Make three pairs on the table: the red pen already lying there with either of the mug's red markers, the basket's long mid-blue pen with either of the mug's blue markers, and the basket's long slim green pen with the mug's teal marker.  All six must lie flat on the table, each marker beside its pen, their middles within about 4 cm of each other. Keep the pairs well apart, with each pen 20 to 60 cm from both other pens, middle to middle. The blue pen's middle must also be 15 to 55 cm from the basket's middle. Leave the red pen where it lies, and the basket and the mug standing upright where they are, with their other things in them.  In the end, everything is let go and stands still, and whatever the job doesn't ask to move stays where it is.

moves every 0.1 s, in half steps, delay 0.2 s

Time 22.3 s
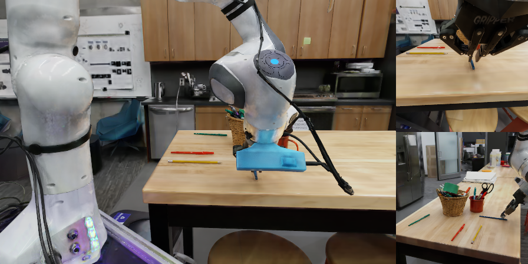C516 R539574409508582557401500514018e455435375

R500390527514550518509
R505408547517566525506
R509428556516576529500
R517448558517584533500
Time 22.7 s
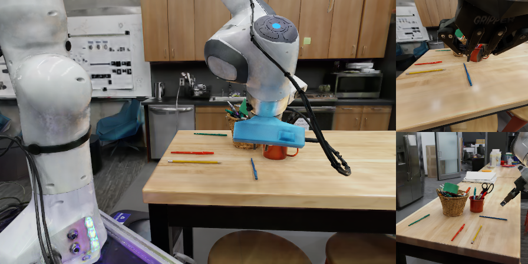C516 R542556411514578561406491533027e443432366

R521464557519588533500
R526480547518590535500
R529492540518590535500
R533498535518590537500
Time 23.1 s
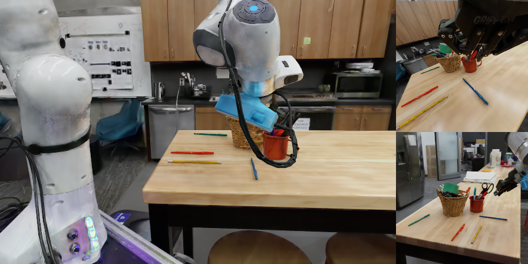C516 R546547420528574561431471567026e437431364

R537498534518590535500
R545498536518590535500
R551502537518590535500
R551506537516586535500
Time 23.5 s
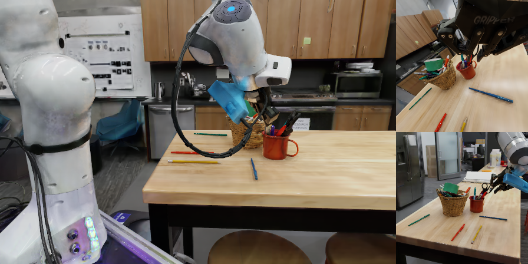C516 R550544425540574555473453584026e437431366

R551510537515584532500
R544512531510568527500
R537514525505554520500
R529514515502534511500
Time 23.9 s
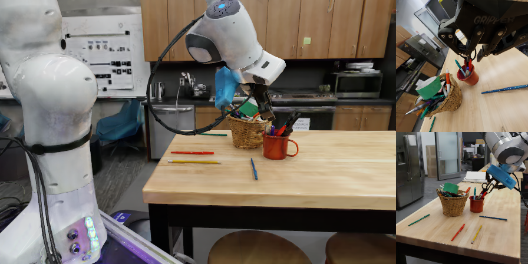C516 R555542430547576545516443580026e439432371

R523514508499520506500
R518514502498510501500
R516512502496506499500
R514512501496506499500
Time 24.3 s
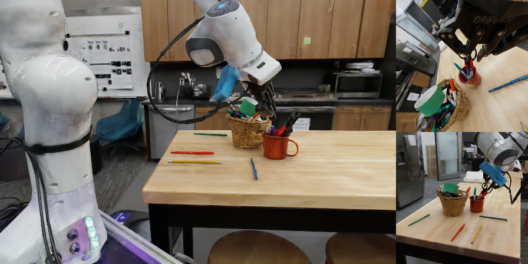C516 R557543431548577541529442576026e441432374

R514512501496506499500
R512512503
R509510504
R505506505
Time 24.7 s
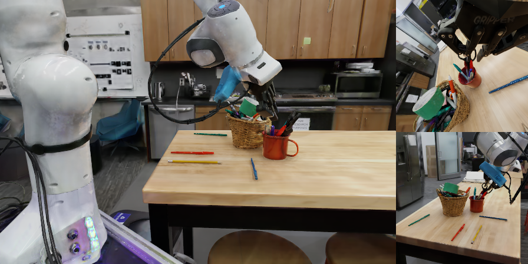C516 R558543431549578539530442576026e442432375

hold
hold
R499496498
R499496498
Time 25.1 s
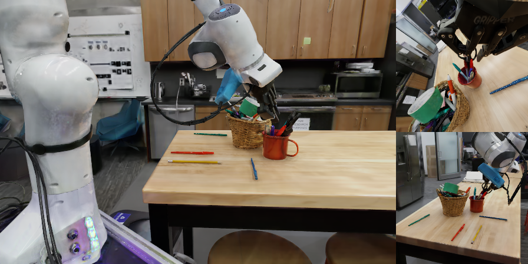C516 R559545432550578538531443576026e444433376

R496496499
R496496501
R496496501
R496496501
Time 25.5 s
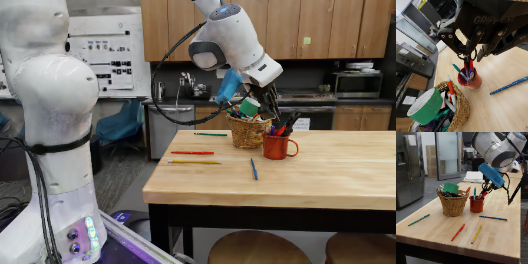C516 R559544431550578538531443576026e444433376

R496496499
R496496499
R496496499
R496498499
R496500499
R494502499
R494504499
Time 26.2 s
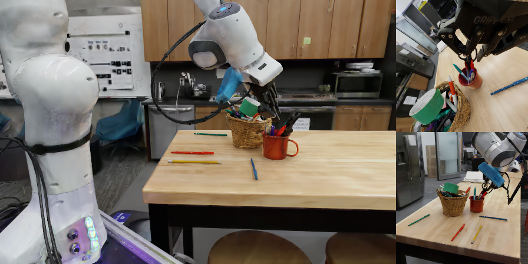C516 R559543432550578538531443576026e444433376

R494504499
R496504499
R496502499
hold
hold
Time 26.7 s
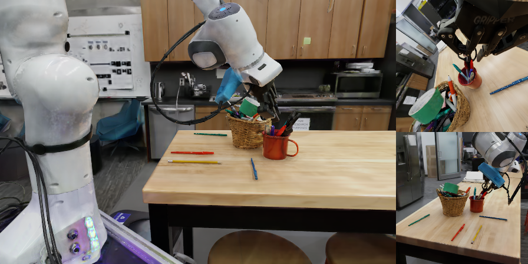C516 R559544431550578538531443576026e444433376

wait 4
R501516513
R505530524502500499500
R510542533
R521550540
R534552539
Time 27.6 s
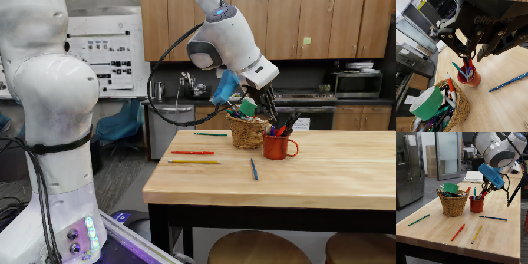C516 R556546433550577540531441575026e445433377

R536554538
R535542527
R531530518
R526518510
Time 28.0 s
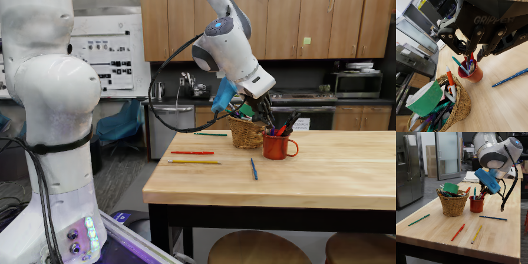C516 R557551437550577541531441574026e448434381

R523512508
R519508505
R517508504
R516510504
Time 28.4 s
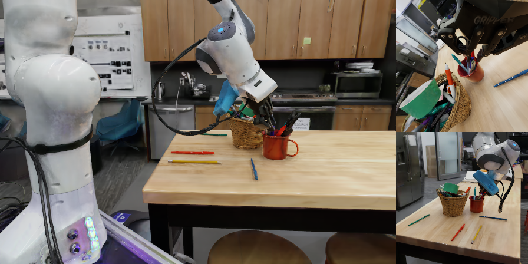C516 R558553438550577540530441575026e451436384

R512510501
R509508498
R505502495
R503498495
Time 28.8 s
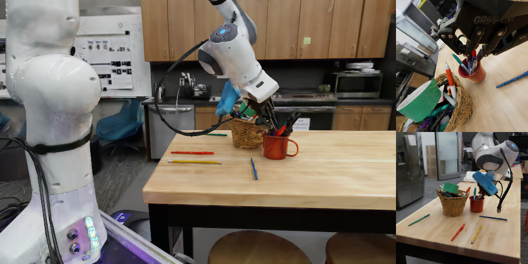C516 R560554439550577540530441575026e452436386

R501494494
R499494494
R499496494
R497496495
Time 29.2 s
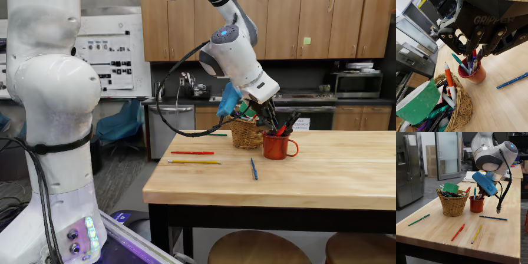C516 R561555439550577539531442575026e453437387

R497496497
R496496499
R496496499
R496496499
R496496499
R496498499502500500473
R496498499502500500473
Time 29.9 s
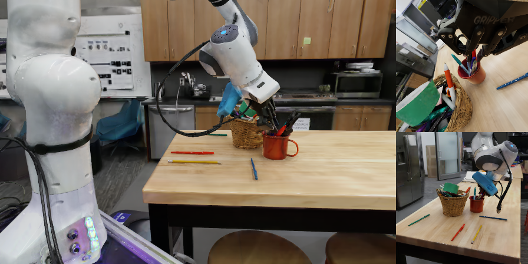C516 R561554439550577539531442575026e453437386

R496500499502500500476
R494502499501500502486
R494502499500500502489
R496502499500500502489
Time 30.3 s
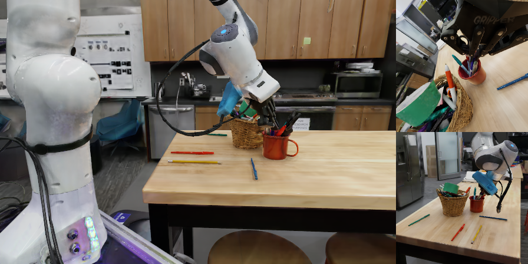C516 R561554439551577539531442575011e453436386

R496502499500500500489
hold
hold
hold
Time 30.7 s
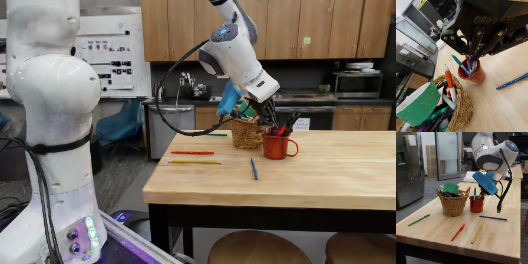C516 R560554438551577539531442575011e452436386

hold
R493488494
R489472485496500499490
R485448470
R482426456
R478412447
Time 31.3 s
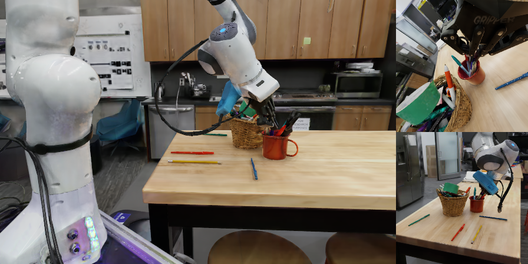C516 R560552437550578538531443576011e450435383

R471404440
R467400434
R461398431
R459390439505500505490
